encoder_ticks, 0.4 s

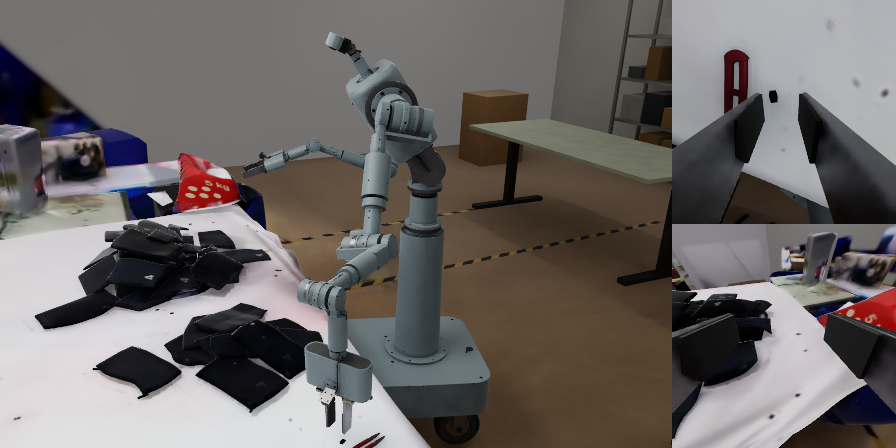R joints 117 -72 -78 -115 25 39 -4, 641 -424 259, 94 1 -34, 0 -100 -1, 88. L joints -135 -54 39 -58 -13 93 4, 339 949 46, -1 0 -100, 80 -59 -1, 34. Base. Head 0 66. Camera 411 2030 912, -6 -94 -34, -100 6 0
3376,1232,1155,743,2330,2496,2004,88,517,1435,2496,1394,1902,3104,2094,34,0,0,2048,2048,2798

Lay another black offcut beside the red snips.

3376,1232,1155,743,2330,2496,2004,87,515,1360,2664,1226,1898,3216,2093,34,0,0,2048,2048,2798
